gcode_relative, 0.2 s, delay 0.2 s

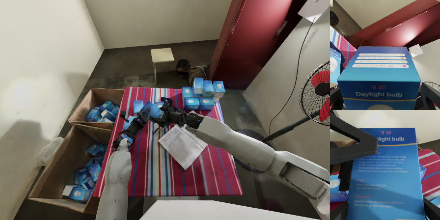R 525 112 224, 39 87 -31, 91 -41 -1, 65. L 528 166 236, 87 -48 -3, -19 -40 90, 89. Base. Head 0 57. Camera 160 62 830, 54 0 -84, 0 -100 0

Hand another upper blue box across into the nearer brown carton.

T1 G91 G1 X0.0 Y0.0 Z0.0 A0.0 B0.0 C0.0 S61.9
T2 G91 G1 X0.2 Y0.1 Z-0.6 A0.0 B0.0 C0.0 S83.5
